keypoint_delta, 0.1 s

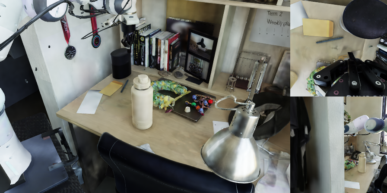R -88 483 1123, -1 100 3, 41 -2 91, 0. Camera 683, 0 58 81, 100 0 0

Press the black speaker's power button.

R470493512498499488502501496
